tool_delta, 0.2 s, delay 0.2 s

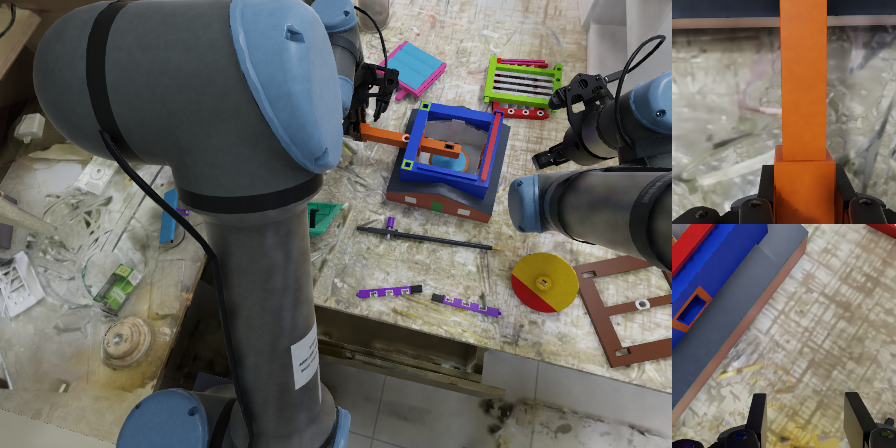R 311 757 443, -11 94 33, 95 -1 32, 41. L -52 801 571, 7 100 -1, -32 1 -95, 29. Camera 885, -12 91 40, 99 13 0

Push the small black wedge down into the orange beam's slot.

R474513505498503513499 L507500501500500500471
